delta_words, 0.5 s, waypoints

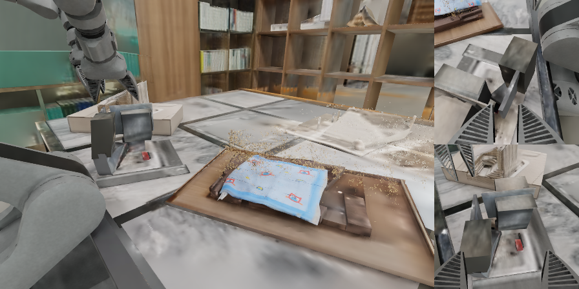R -305 146 721, -15 75 65, 97 0 22, 109. L -457 158 911, 35 85 -40, -75 0 -66, 33. Camera 433, 0 39 92, 100 0 0

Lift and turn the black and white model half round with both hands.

done
